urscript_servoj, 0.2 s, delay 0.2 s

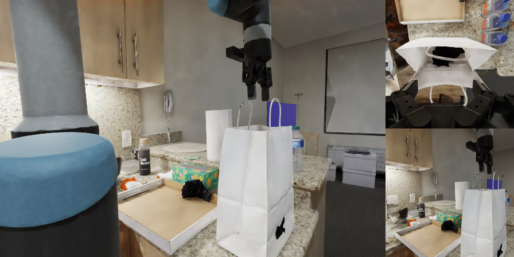R joints -196 -92 98 -97 -93 -104, 494 -17 426, -1 -5 -100, 100 -4 -1, 85. Camera -49 -235 386, 75 66 -8, 66 -75 -2
servoj([-3.4265, -1.6008, 1.7155, -1.6942, -1.6190, -1.8163])
rq_move(0)

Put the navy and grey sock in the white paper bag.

servoj([-3.2205, -1.6590, 1.6745, -1.7161, -1.6300, -1.3255])
